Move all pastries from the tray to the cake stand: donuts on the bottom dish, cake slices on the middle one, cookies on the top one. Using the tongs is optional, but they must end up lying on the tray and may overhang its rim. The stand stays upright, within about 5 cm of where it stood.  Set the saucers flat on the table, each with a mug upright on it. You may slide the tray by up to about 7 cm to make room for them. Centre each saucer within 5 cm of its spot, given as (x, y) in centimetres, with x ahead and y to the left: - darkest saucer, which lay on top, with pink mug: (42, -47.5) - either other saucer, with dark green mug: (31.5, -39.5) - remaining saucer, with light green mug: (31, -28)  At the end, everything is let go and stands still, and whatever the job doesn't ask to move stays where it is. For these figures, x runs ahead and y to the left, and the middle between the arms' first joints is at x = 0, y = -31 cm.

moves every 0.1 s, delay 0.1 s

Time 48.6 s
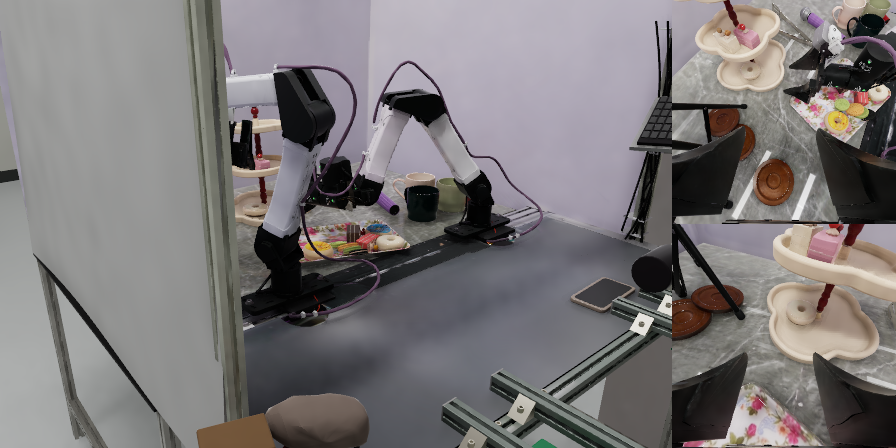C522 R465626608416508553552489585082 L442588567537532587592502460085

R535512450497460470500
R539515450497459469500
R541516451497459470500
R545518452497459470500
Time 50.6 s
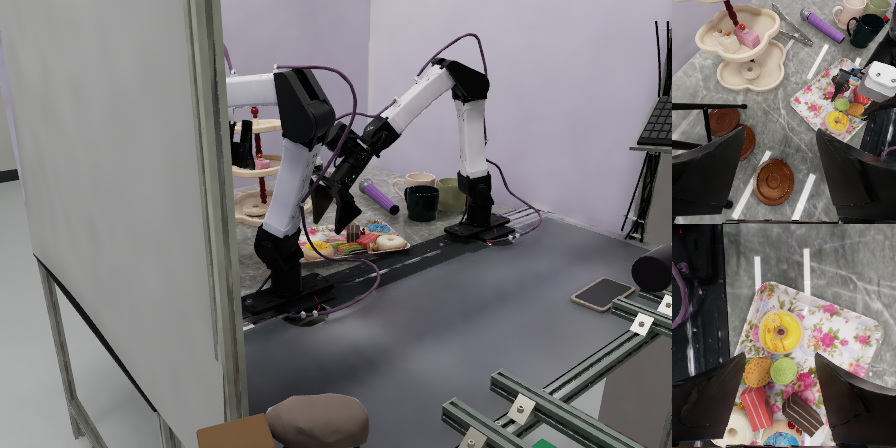C522 R493630570444569454439503579087 L442588567537532587592502460085

hold
hold
hold
hold
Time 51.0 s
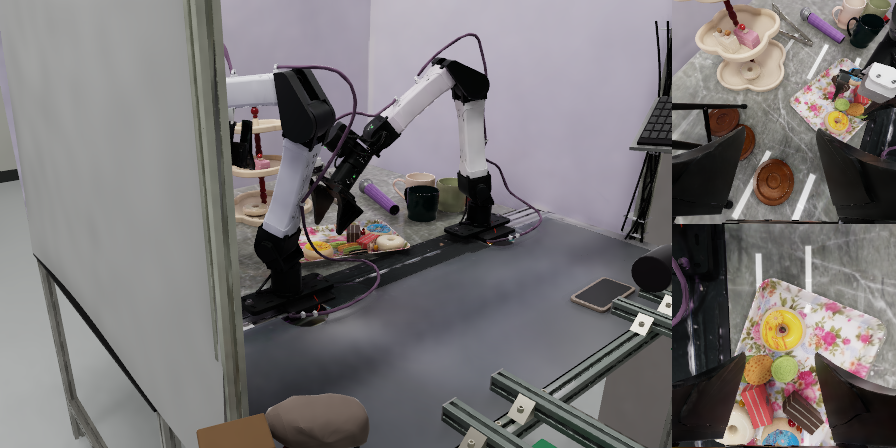C522 R494630570445570454438503578087 L442588567537532587592502460085

hold
hold
R499499500
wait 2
R493509495499500501500
R487520491498500502500
R484528488
R485532486497500501500
R487524486497500501500
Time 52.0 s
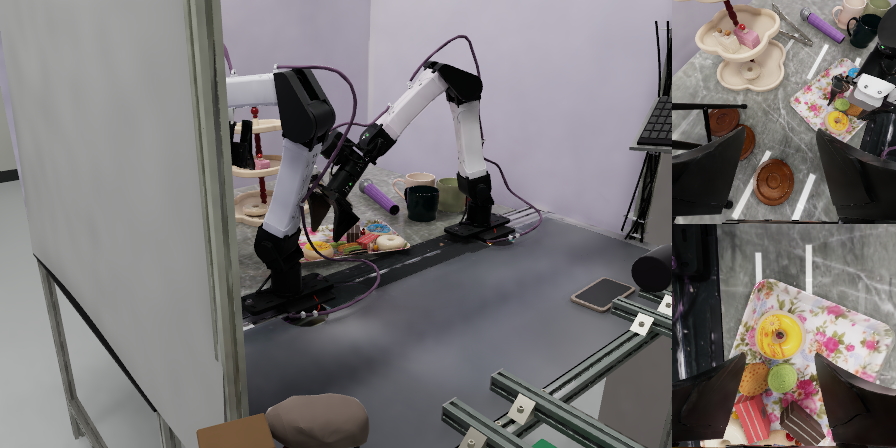C522 R492635570446570454438503578087 L442588567537532587592502460085

R488517487497500503500
R488512489497501503500
R488510489498501503500
R491506491498501502500
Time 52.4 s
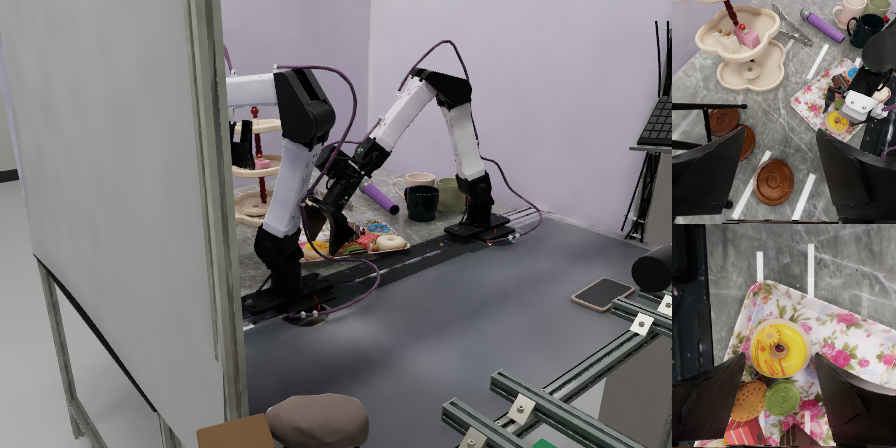C522 R489642568446570453437504578087 L442588567537532587592502460085

R493503493
R495499495
R496499496
R497499496499501502494
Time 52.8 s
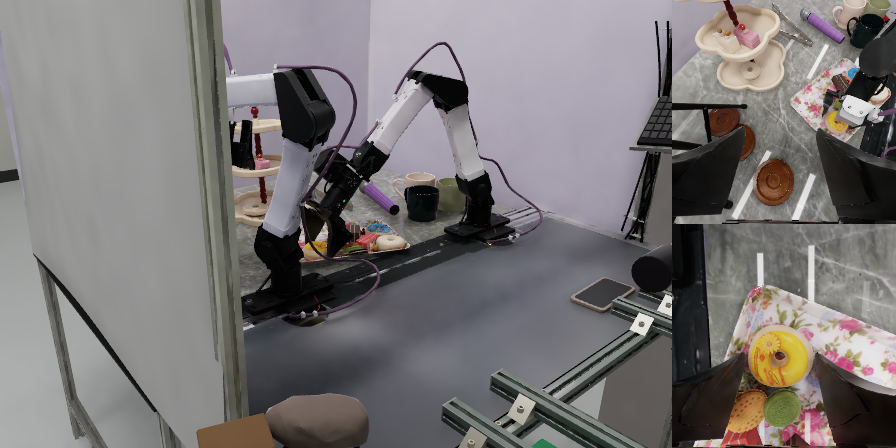C522 R488644566446570453437504578087 L442588567537532587592502460085

R497500496499501502494
R498500496499501501488
R499502498500501500488
R500503501500501500488
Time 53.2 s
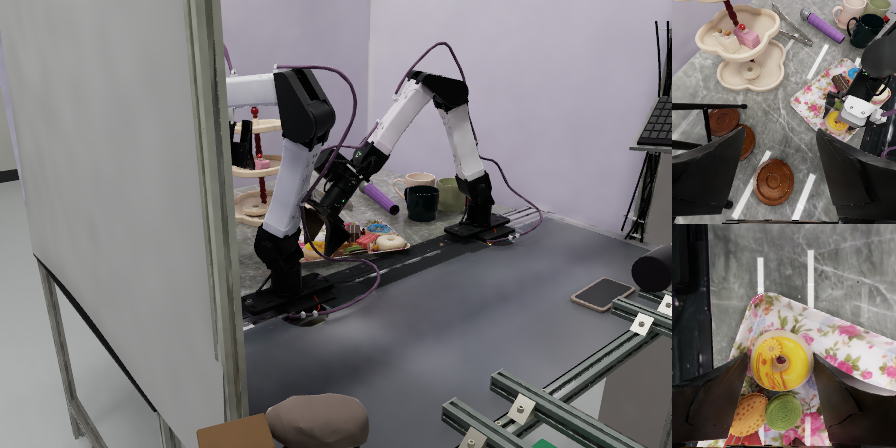C522 R487643565445568452437504578077 L442588567537532587592502460085

R501503502501501500488
R501502502501500500488
R501502502501500499488
R502502501500500499488
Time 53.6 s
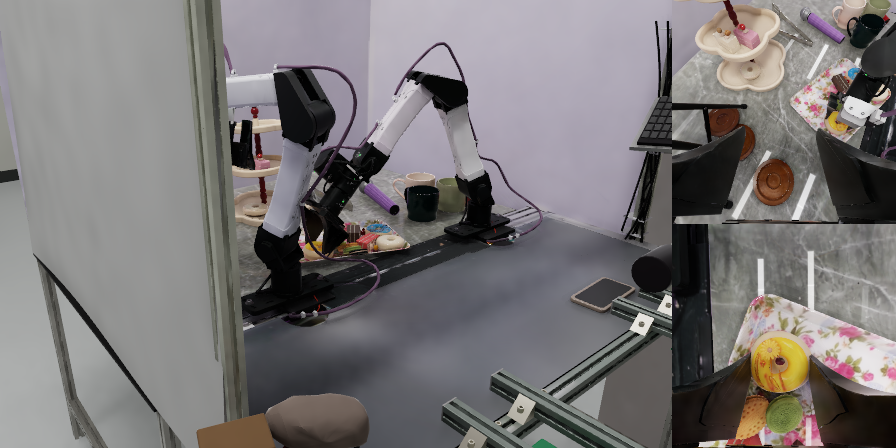C522 R487643565444568452438504578066 L442588567537532587592502460085

R502502501500500499494
R502502501500500499494
R503492502501500499494
R504483502501500498504
